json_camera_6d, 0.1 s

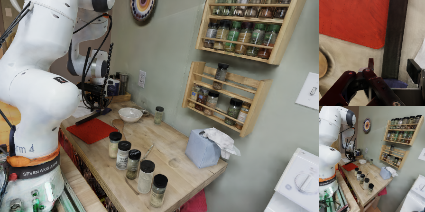R -364 32 1048, -17 93 34, -94 -26 24, 56. Camera 510, 17 -92 -36
{"arm": {"position": [-0.364, 0.032, 1.048], "rotation": [-0.308, 0.280, -0.909, -0.937, -0.257, 0.238], "gripper": 0.056}}

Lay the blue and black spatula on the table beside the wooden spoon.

{"arm": {"position": [-0.370, 0.047, 1.064], "rotation": [-0.329, 0.295, -0.897, -0.929, -0.272, 0.252], "gripper": 0.056}}
